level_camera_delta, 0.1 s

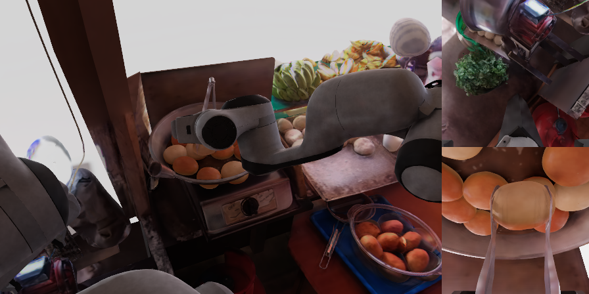R -36 667 826, -12 57 81, -99 0 -15, 49. L -307 576 342, 1 100 0, 50 0 87, 78. Camera 983, 0 67 74, 100 0 0

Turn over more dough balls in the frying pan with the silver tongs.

R514517471517515502499
